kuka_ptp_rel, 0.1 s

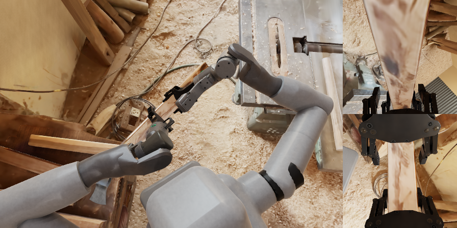R joints 56 67 -43 -114 24 15 72, 373 -117 225, 13 68 -72, 86 28 42, 49. L joints -114 23 90 -119 40 -62 -55, 345 -59 240, 48 -28 -83, 87 28 40, 71. Camera 118 29 1003, 27 -16 -95, -50 -87 0

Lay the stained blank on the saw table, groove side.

R: GRIP(7.3)
L: PTP_REL {A1 -4.47, A2 2.85, A3 0.61, A4 -2.12, A5 -1.83, A6 0.06, A7 2.91}
L: GRIP(72.2)
